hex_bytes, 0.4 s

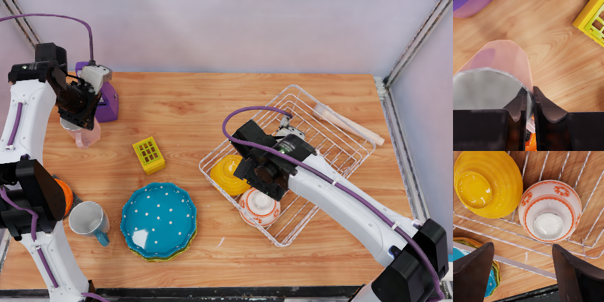R 93 729 306, 8 91 41, 86 14 -48, 66. L -347 742 473, 16 93 32, 88 1 -47, 6. Camera 891, 2 88 47, 100 -2 0

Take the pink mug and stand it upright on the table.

80A7FF8027EE80D7FD4657FA7FB80C7FC7F17FCFFF
